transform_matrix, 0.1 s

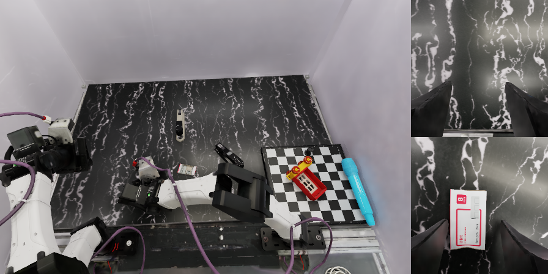R 174 150 21, 65 19 -73, 33 -94 4, 58. L 224 373 177, 66 1 -75, 2 -100 1, 62. Camera -129 -37 835, 55 0 -84, -3 -100 -2
right matrix: 0.681 0.329 0.655 0.174 0.269 -0.943 0.194 0.150 0.681 0.044 -0.731 0.021; gripper: 0.058
left matrix: 0.749 0.025 0.662 0.224 0.023 -1.000 0.012 0.373 0.662 0.007 -0.750 0.177; gripper: 0.062

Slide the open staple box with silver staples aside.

right matrix: 0.623 0.493 0.607 0.191 0.367 -0.870 0.330 0.131 0.691 0.017 -0.723 0.061
left matrix: 0.749 0.024 0.662 0.224 0.022 -1.000 0.011 0.373 0.662 0.007 -0.749 0.177
